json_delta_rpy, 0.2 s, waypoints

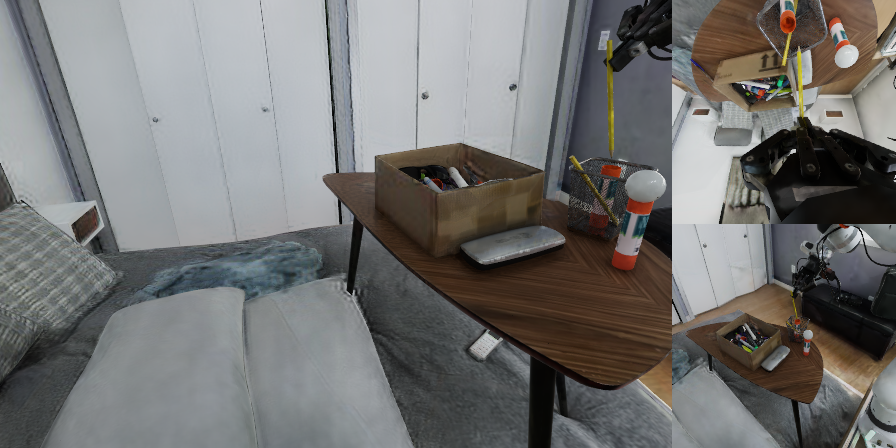R 480 -77 270, 16 69 -70, -98 22 0, 6. Camera 35 478 319, 87 -26 -42, -31 -95 -5

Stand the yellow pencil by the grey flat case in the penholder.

{"arm": {"position": {"x": -19.6, "y": -10.3, "z": -28.8}, "rotation": {"roll": 1.0, "pitch": 0.0, "yaw": 8.2}, "grip": 0.00}}
